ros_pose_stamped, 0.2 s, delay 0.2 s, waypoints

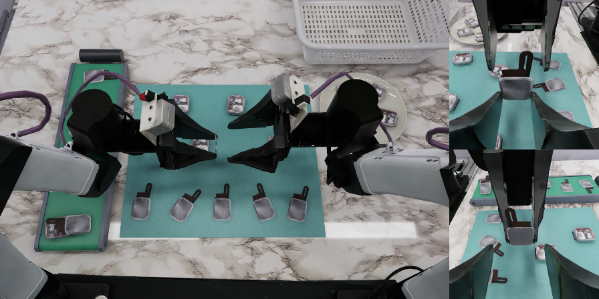R 266 -14 148, -3 100 -1, 100 3 -2, 60. L 266 29 127, 3 -100 -1, -100 -3 2, 34. Camera 7 3 704, 40 0 -92, 2 -100 1
right_pose: {position: {x: 0.2662, y: -0.0141, z: 0.1475}, orientation: {x: -0.501, y: -0.506, z: -0.486, w: 0.507}}
right_gripper: {position: 0.0604}
left_pose: {position: {x: 0.2661, y: 0.0287, z: 0.1269}, orientation: {x: 0.515, y: -0.489, z: 0.501, w: 0.494}}
left_gripper: {position: 0.0340}

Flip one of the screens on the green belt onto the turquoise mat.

right_pose: {position: {x: 0.2657, y: -0.0042, z: 0.1493}, orientation: {x: -0.503, y: -0.504, z: -0.485, w: 0.507}}
left_pose: {position: {x: 0.2650, y: 0.0293, z: 0.1280}, orientation: {x: 0.512, y: -0.489, z: 0.503, w: 0.495}}
left_gripper: {position: 0.0233}
